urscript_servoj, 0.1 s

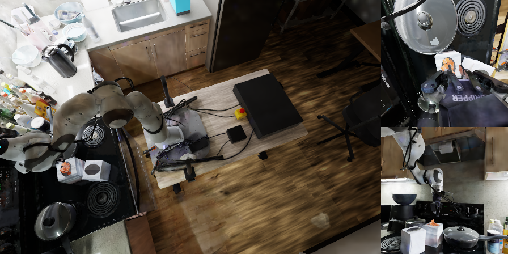R joints -5 9 7 -107 -3 115 -81, 594 8 207, -3 -3 -100, -100 9 2, 30. Camera -43 474 1254, -13 -36 -93, -94 35 0
servoj([-0.0841, 0.1575, 0.1156, -1.8755, -0.0491, 2.0109, -1.4054])
rq_move(168)

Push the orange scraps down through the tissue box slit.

servoj([-0.0800, 0.1768, 0.1299, -1.8460, -0.0296, 2.0222, -1.4671])
rq_move(167)
